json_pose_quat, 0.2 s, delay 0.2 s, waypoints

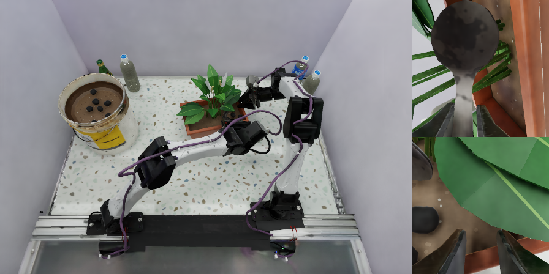R 444 -209 120, 14 93 -33, 98 -10 14, 20. L 332 -134 155, 88 -6 -47, -46 12 -88, 12. Camera -204 10 951, 50 -6 -86, -8 -100 2
{"right": {"position": [0.444, -0.209, 0.120], "rotation": [0.342, -0.579, -0.576, -0.465], "gripper": 0.020}, "left": {"position": [0.332, -0.134, 0.155], "rotation": [0.367, -0.558, 0.652, -0.360], "gripper": 0.012}}

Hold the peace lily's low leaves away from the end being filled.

{"right": {"position": [0.442, -0.210, 0.118], "rotation": [0.338, -0.579, -0.581, -0.461], "gripper": 0.010}, "left": {"position": [0.327, -0.129, 0.165], "rotation": [0.365, -0.560, 0.650, -0.361], "gripper": 0.001}}
